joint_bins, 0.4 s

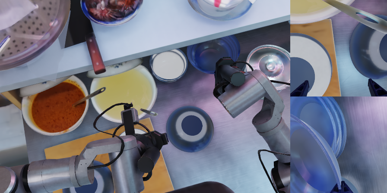R joints -30 -40 6 -110 -24 90 38, 497 -317 149, 56 -19 -81, -79 19 -59, 3. L joints -72 39 -65 -122 49 81 -8, 345 -42 146, 39 -30 -87, -6 -95 30, 71. Camera 124 31 1084, 36 -10 -93, -26 -96 0

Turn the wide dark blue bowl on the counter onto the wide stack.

100 138 136 172 144 123 149 0 121 128 122 134 137 136 163 177
